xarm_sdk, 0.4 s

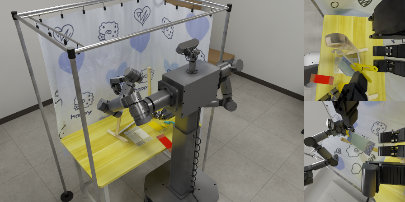R 355 -44 235, 31 76 57, -8 -58 81, 61, tips -59 -57 143, -75 -126 141, -51 -145 140, -6 -90 64. L 485 169 412, -30 -16 -94, 81 49 -34, 27, tips -57 90 121, -59 122 118, -36 145 125, -11 105 32. Camera -910 1076 1458, 63 -53 -56, -65 -76 0
right.set_servo_cartesian([354.9, -44.0, 235.0, 54.7, -7.1, 162.6])
right.set_gripper_position(417)
right.move_thumb(-59.0, -56.7, 142.7)
right.move_index(-75.0, -126.1, 141.2)
right.move_middle(-51.0, -144.8, 139.6)
right.move_ring(-5.7, -90.3, 64.1)
left.set_servo_cartesian([484.7, 168.6, 411.5, -160.2, -0.9, 120.7])
left.set_gripper_position(180)
left.move_thumb(-57.2, 90.0, 121.1)
left.move_index(-59.3, 122.2, 118.2)
left.move_middle(-35.5, 145.4, 124.7)
left.move_ring(-11.2, 104.9, 32.1)

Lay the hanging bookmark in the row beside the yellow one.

right.set_servo_cartesian([367.9, -28.6, 224.4, 53.1, -2.2, 164.0])
right.set_gripper_position(428)
right.move_thumb(-59.1, -57.2, 142.5)
right.move_index(-74.9, -126.0, 141.2)
right.move_middle(-51.1, -145.0, 139.7)
right.move_ring(-5.7, -90.2, 63.8)
left.set_servo_cartesian([484.7, 168.7, 411.5, -160.2, -0.9, 120.7])
left.set_gripper_position(196)
left.move_thumb(-57.2, 90.3, 120.7)
left.move_middle(-35.4, 145.0, 124.6)
left.move_ring(-11.2, 104.9, 32.2)
